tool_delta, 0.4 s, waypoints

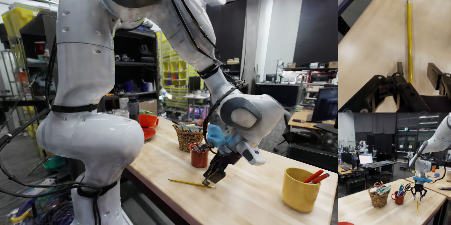R 133 377 514, -50 86 15, 28 0 96, 37. Camera 409, 0 24 97, 100 0 0

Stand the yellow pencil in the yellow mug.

R489497513501498501499
